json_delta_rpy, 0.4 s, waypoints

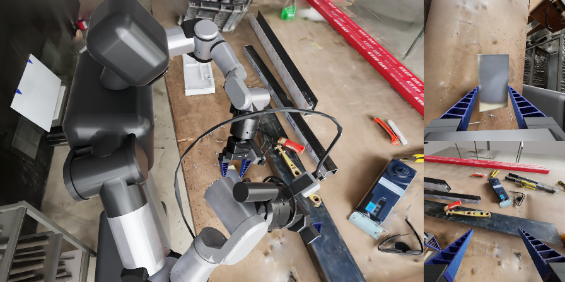R 444 -315 232, 79 22 -57, 28 -96 1, 103. L 311 -103 70, -24 -50 -83, -91 -18 37, 70. Camera 151 -557 871, 11 61 -79, 98 -18 0

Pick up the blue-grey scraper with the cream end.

{"left": {"position": {"x": 1.1, "y": 1.5, "z": 27.1}, "rotation": {"roll": -0.7, "pitch": 12.2, "yaw": 10.5}, "grip": 0.29}}
